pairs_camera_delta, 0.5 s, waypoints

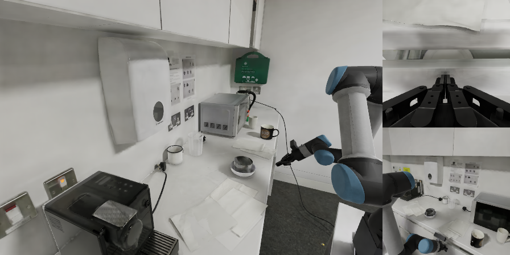R 563 232 1189, -64 55 54, 44 -32 84, 1. Camera 576, -2 -93 -35

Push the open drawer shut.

position x=-23 y=-5 z=+11 rotation rx=+0.3 ry=-0.2 rz=-0.2 grip=-1
